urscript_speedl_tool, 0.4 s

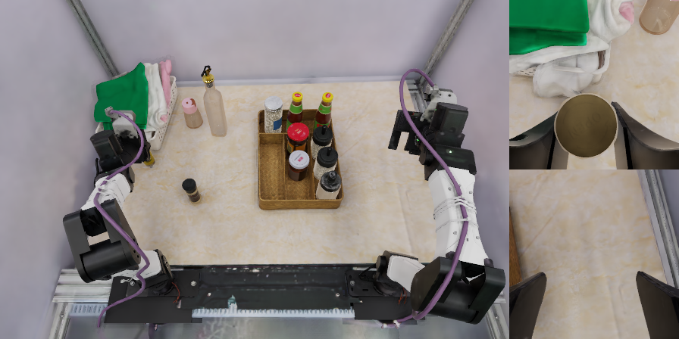R 394 726 500, 17 59 79, 98 0 -21, 87. L -385 823 570, 2 43 90, 100 1 -2, 37. Camera 952, -3 87 50, 100 4 0

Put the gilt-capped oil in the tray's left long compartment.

speedl(in_tool([0.000, 0.000, 0.000, 0.00, 0.00, 0.00]), a=5) # right
rq_move(0) # right
speedl(in_tool([0.067, 0.129, -0.061, -0.18, -0.04, 0.11]), a=5) # left
rq_move(255) # left
